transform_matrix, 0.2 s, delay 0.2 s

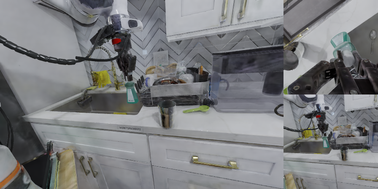R 447 4 198, 2 1 -100, 0 100 1, 23. Camera 238 -394 273, 53 78 -33, 80 -59 -12
matrix: -1.000 -0.002 0.021 0.447 -0.001 1.000 0.005 0.004 -0.021 0.005 -1.000 0.198; gripper: 0.023

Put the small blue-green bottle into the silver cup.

matrix: -1.000 0.007 -0.003 0.496 0.007 1.000 0.000 -0.105 0.003 -0.001 -1.000 0.245; gripper: 0.000
